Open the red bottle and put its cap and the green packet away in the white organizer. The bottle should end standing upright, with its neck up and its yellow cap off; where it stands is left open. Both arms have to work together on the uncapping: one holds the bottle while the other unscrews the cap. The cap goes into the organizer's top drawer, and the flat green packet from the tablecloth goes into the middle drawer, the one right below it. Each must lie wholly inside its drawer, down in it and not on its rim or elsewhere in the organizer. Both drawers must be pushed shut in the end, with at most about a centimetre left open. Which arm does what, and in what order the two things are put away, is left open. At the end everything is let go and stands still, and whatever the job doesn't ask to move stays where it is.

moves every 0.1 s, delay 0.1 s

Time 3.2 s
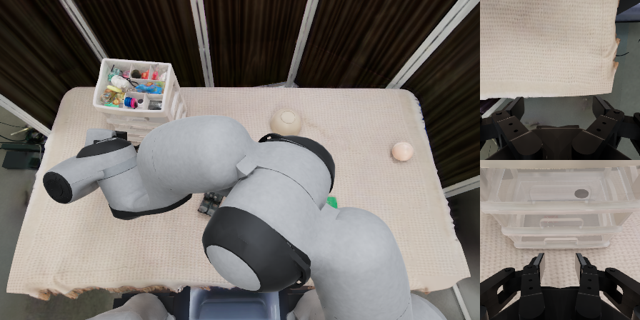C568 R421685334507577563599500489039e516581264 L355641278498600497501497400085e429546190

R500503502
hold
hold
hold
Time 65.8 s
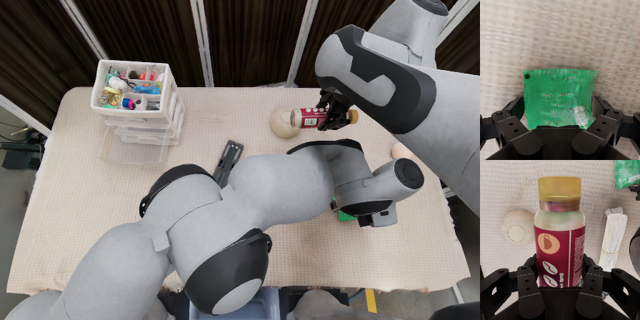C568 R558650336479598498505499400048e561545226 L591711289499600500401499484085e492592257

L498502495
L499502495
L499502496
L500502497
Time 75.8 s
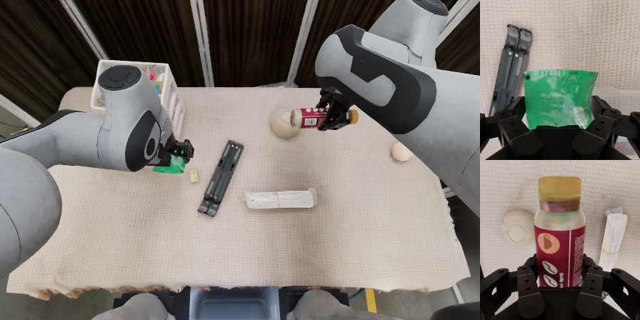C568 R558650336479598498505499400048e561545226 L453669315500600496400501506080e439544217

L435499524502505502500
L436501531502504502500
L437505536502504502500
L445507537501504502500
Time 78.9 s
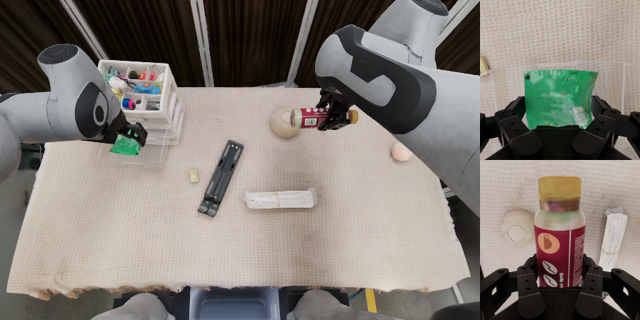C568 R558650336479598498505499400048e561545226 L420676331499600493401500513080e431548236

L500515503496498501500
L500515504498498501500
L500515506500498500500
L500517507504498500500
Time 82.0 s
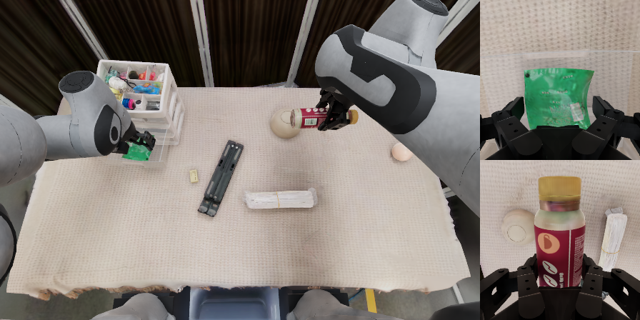C568 R558650336479598498505499400048e561545226 L420689335499600502401499511085e429552244

L498480496
L499485495
L500490494
L500493493497500499500
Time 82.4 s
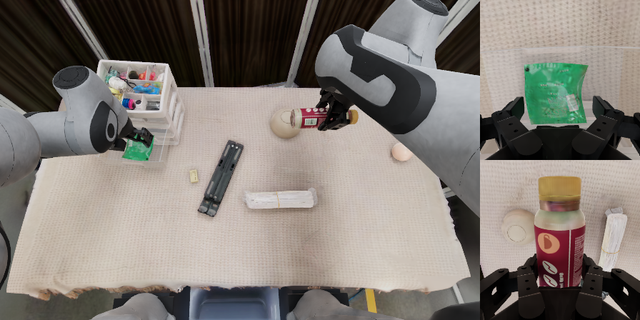C568 R558650336479598498505499400048e561545226 L419686335498600503401498511085e429551242

L500494493497500499500
L500494493497500499500
L500494495
L501495497
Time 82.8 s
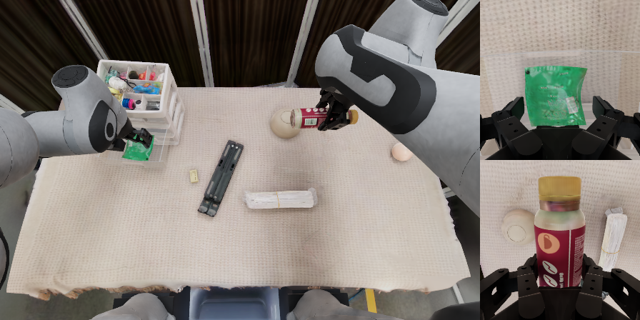C568 R558650336479598498505499400048e561545226 L419686334498600502401498511085e429550242

L501497499
L502499500
L502501501
L502501501
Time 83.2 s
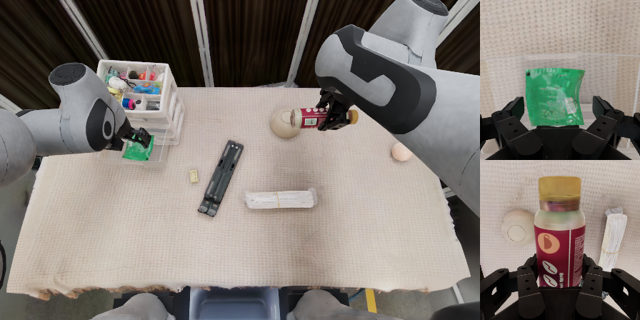C568 R558650336479598498505499400048e561545226 L419684333498600501401498511085e429550241

L502501501
hold
hold
hold
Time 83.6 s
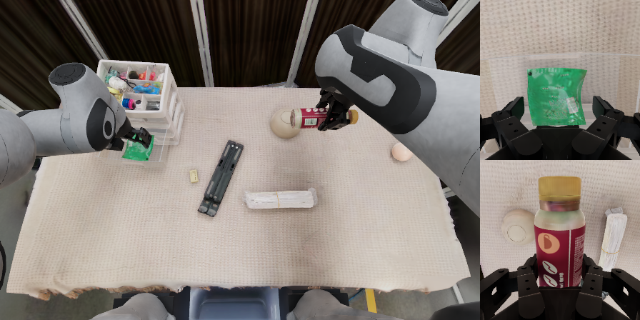C568 R558650336479598498505499400048e561545226 L419684333499600501401499511085e429550241

hold
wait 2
R496503499504496494490 L500489497
R492506498508493489490 L501476494
R484509496515487481490 L500466481501500500500
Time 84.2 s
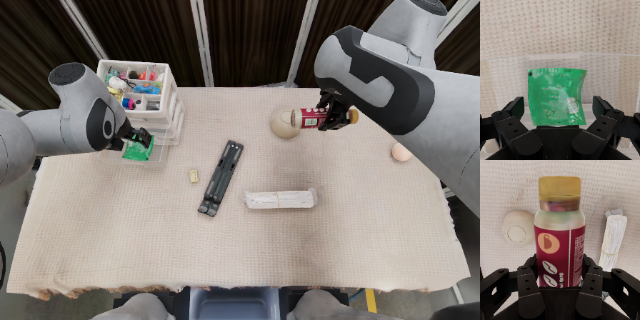C568 R558651337483598500509501400048e560544225 L419683333500600500401500511085e430549238

R478512492519484476490 L499459469503499500500
R474513488522482473490 L498467451506499501500
R474513486523482472490 L496477436508498501500
R477513486524482473490 L496496433508498501500
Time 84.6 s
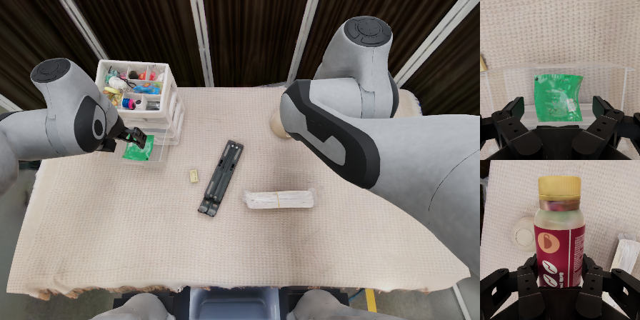C568 R552655337509598518530515406048e557544220 L419674325500600502401500510085e432546228

R479514487524481473490 L495510437510498502500
R482515488523481474490 L496527454510499502500
R484516489523481474490 L497539470509499501500
R483517491524481474490 L498539489507499501500
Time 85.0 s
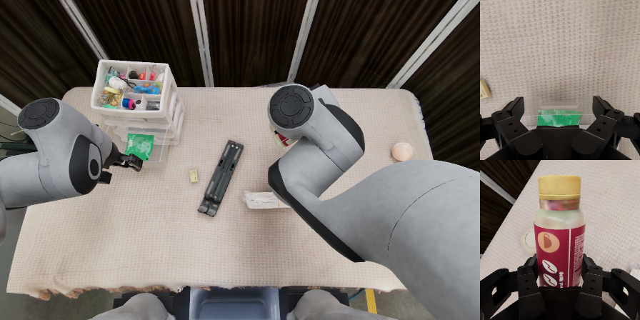C568 R546660334530585543554522419048e553544215 L418680309499600509400498509085e434544218

R481519493525480473490 L499537503506500501500
R479520494526478471490 L501526520507500501500
R479523496527477469490 L502516531508500501500
R477525499527476469490 L503509544513501501500
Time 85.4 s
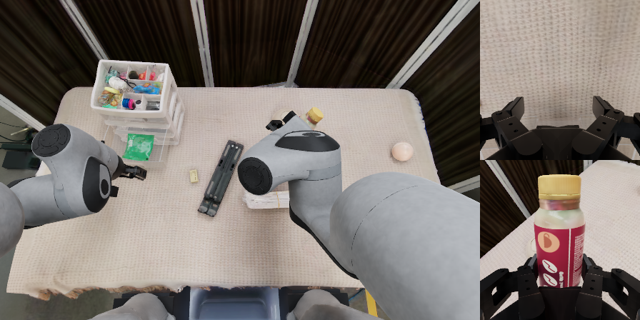C568 R543664331542562566574519436048e549544218 L418688310499599514400498508085e433545224

R475527500526476472490 L506504555517501502500
R474534499523478474490 L508503560519501502500
R476541498521479476490 L509504562520501502500
R481552498514486484490 L509505561520501502500
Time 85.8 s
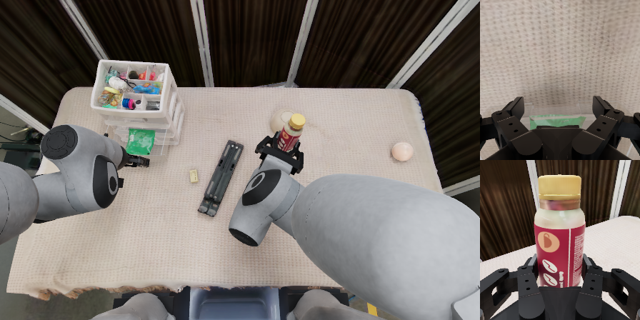C568 R538668331537525589592504461048e550548234 L418688324497595530401494509085e431547233

R485563497507492492490 L509505560519501502500
R491561499502497497490 L509505553515500501500
R495553501 L508504547512500501500
R496541503 L506503538508499500500
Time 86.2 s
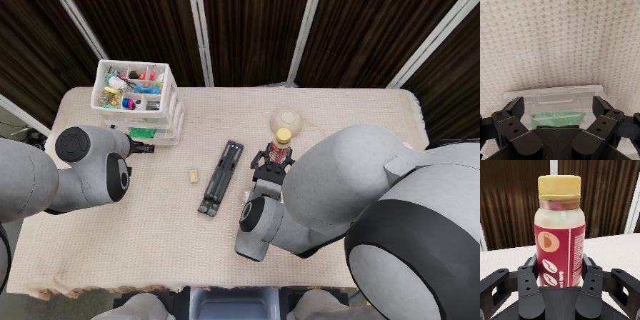C568 R535683330531517594595498469048e553558257 L420689337496590543401491510085e430551243

R496531504 L505502531506499500500
R497520503 L504501526505499500500
R497512503 L503500523504498500500
R498508502 L503500518504498500500
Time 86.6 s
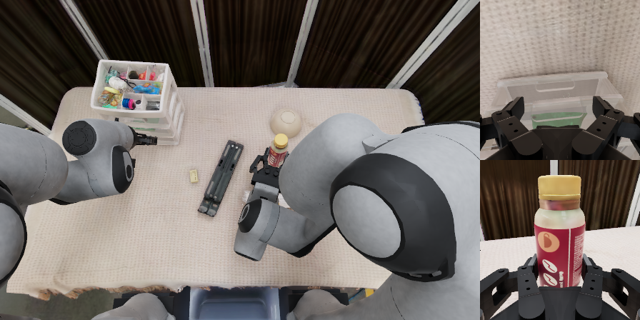C568 R535689330532517593595498468048e554564266 L420689343496589545401490510085e429553248

R498505501 L503500514503498500500
R498505501 L502495498500498500500
R499505501 L501489484497498499500
R499505500 L512474472494502500500
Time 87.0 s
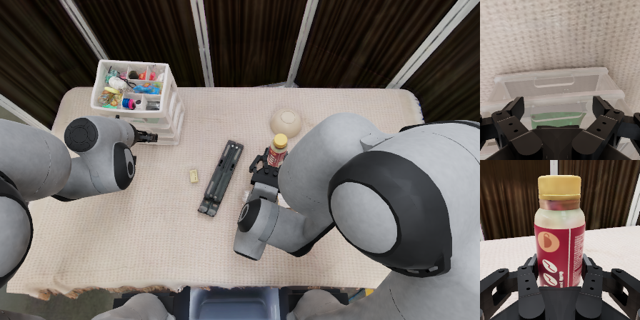C568 R535690330532517593595499468048e553565266 L420689345496589545401490510085e430553248

R499504500 L523457461491505500500
R500503500 L544445459491509501500e517469417
L562439459491512502500
L574444462491513502477
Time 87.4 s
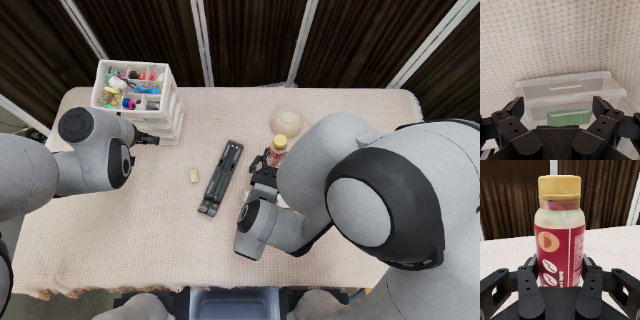C568 R534690330532516593595499468048e553566268 L430679337499593536402491519085e434548234

L581452466491513503477
L584462471492513503480e516493452
L584469476492513503489e515497468
L583473483491512503500
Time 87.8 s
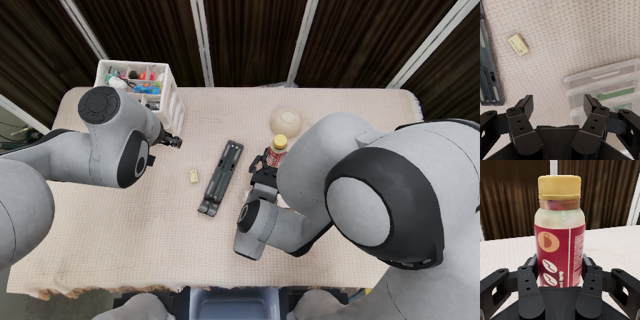C568 R534690330532516593595499468048e553566268 L452667329502596527406492534063e438544218

L583475490491511503500
L585476495491511502500
L588479497491511502500
L590483500490511502500
